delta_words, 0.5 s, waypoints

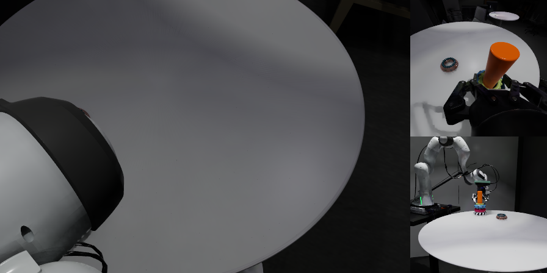R -248 842 508, 59 59 55, 70 -2 -72, 76. Camera 938, -1 81 58, 100 1 0

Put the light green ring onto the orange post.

R left 1 away 4 tipaway 2 close 9
